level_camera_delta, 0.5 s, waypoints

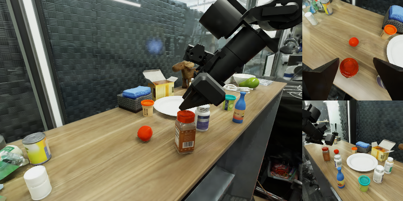R 83 144 365, -63 76 18, 29 0 96, 69. Camera 277, -1 36 93, 100 2 0

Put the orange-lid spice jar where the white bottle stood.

R501500484500496500501
